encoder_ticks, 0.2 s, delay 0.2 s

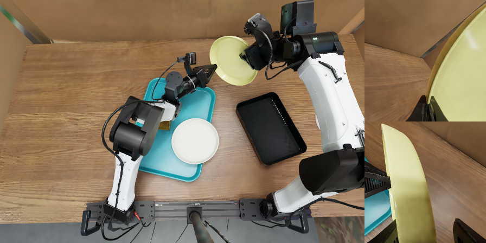R joints 4 106 106 -54 -17 -28, 479 -170 261, 57 32 -76, 59 -80 10, 46. L joints -25 135 73 66 30 -50, 505 -76 148, 57 -82 7, -57 -34 75, 3. Camera 66 36 788, 33 1 -94, -2 -100 -2
2089,3254,3252,1436,1856,1729,46,1768,3589,2877,2801,2394,1474,3

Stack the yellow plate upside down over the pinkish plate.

2087,3263,3243,1433,1864,1730,46,1768,3589,2877,2801,2394,1474,0
